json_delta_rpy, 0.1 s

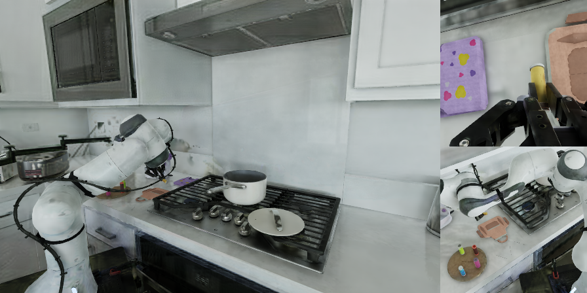R 427 -460 68, -36 -40 -84, -30 90 -31, 15. Camera -811 -56 465, 82 -54 -17, -55 -84 -1

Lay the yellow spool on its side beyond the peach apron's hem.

{"arm": {"position": {"x": -1.6, "y": -3.4, "z": -3.2}, "rotation": {"roll": 0.5, "pitch": 1.5, "yaw": 0.6}, "grip": 0.00}}
